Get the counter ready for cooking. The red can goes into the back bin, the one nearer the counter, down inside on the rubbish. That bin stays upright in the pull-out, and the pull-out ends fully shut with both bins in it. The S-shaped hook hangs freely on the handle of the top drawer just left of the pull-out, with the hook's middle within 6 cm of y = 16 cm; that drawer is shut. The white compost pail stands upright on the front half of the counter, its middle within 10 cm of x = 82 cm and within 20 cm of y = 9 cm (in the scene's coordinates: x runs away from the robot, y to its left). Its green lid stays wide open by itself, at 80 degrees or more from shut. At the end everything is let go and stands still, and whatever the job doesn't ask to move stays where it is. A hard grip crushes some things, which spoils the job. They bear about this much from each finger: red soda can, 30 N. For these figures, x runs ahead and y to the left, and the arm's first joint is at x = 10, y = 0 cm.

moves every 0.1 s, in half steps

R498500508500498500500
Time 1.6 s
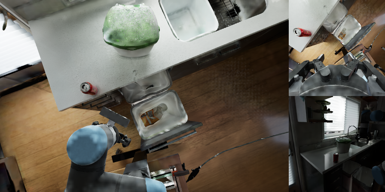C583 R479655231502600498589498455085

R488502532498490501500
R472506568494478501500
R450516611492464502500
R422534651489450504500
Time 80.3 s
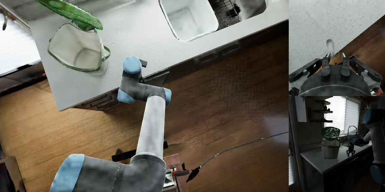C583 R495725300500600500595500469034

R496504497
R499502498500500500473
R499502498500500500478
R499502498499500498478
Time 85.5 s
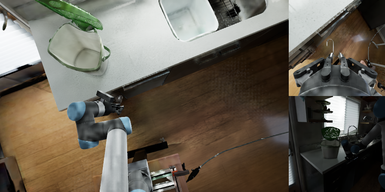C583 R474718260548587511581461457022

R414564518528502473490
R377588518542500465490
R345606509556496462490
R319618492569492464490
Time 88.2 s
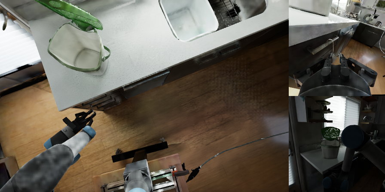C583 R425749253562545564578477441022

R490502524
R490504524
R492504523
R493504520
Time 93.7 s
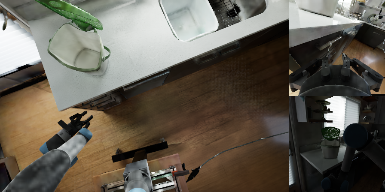C583 R419746249557548567582476447043

R496476484497492502500
R496484489
R498490492
R497492495
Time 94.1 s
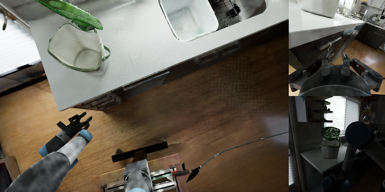C583 R419744248555549568583476450043

R498494497
R499494498
R499496498
hold
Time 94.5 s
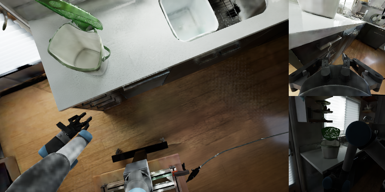C583 R419744247555549568583476450043

hold
hold
hold
hold
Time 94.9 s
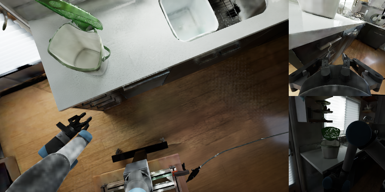C583 R419743247555549568583476450043

hold
hold
hold
hold
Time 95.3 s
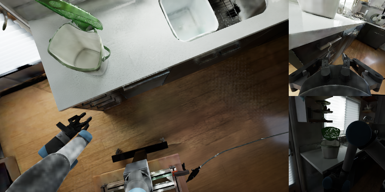C583 R419743247555549568583476450043

hold
hold
hold
hold
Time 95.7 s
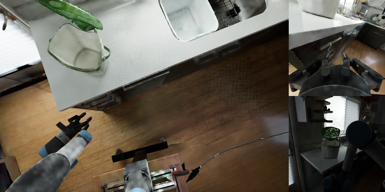C583 R419743247555549568583476450043

done
